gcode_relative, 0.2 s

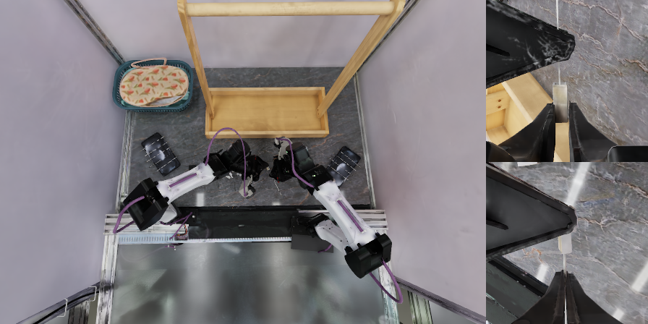R 201 -97 134, 23 55 -81, 45 -79 -41, 0. L 226 -67 132, -11 -84 -53, -31 54 -78, 8. Camera 47 10 1004, 21 2 -98, 9 -100 0

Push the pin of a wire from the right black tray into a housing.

T1 G91 G1 X-12.7 Y-6.0 Z-5.7 A-0.7 B0.8 C-0.2 S0.0
T2 G91 G1 X18.9 Y3.2 Z0.0 A0.1 B-2.0 C2.5 S0.0
